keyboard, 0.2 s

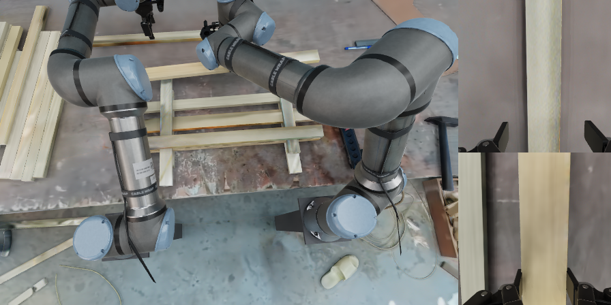R -3 787 614, 1 100 0, -12 0 99, 51. L -353 843 839, 0 100 0, 6 0 -100, 87. Camera 895, -1 95 30, 100 1 0

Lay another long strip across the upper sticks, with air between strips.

R> a7 f4 s67 e1 x41
